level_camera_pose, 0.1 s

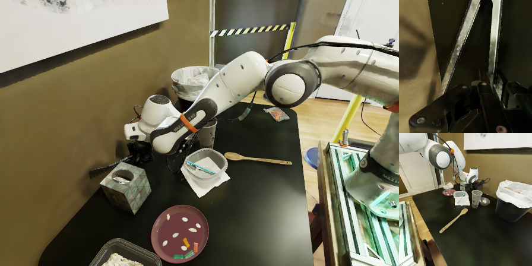R -297 613 607, -43 90 3, 84 41 -36, 15. Camera 650, -2 60 80, 100 4 0
R426653402457590503584541464015

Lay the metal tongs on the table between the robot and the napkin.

R428637401456590503583541464000
